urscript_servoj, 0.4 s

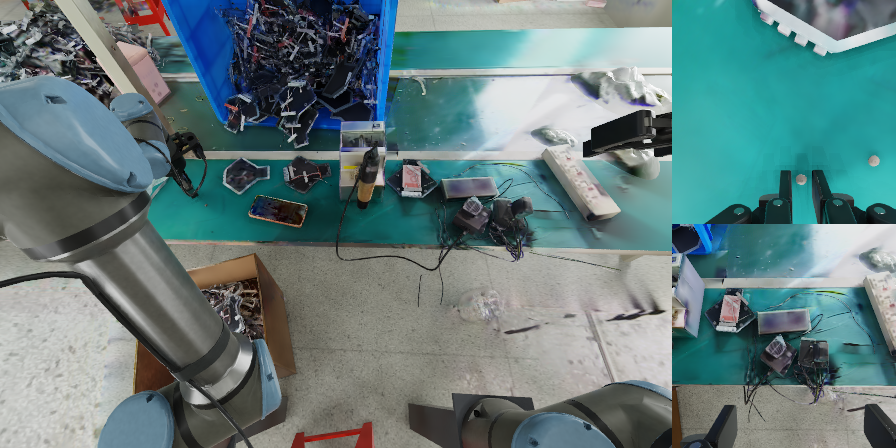R joints -72 -54 -111 -79 83 15, 374 -365 427, 47 0 -88, 1 -100 1, 88. L joints -60 -118 -103 -48 92 80, 583 488 22, 0 1 -100, -77 -64 0, 18. Camera 71 -4 738, 49 6 -87, 5 -100 -4
servoj([-1.2626, -0.9474, -1.9297, -1.3808, 1.4463, 0.2535]) # right
rq_move(0) # right
servoj([-1.0525, -2.0671, -1.7953, -0.8389, 1.6005, 1.3953]) # left
rq_move(204) # left

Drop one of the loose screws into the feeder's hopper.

servoj([-1.0513, -2.0750, -1.7994, -0.8279, 1.6005, 1.3967]) # left
rq_move(203) # left
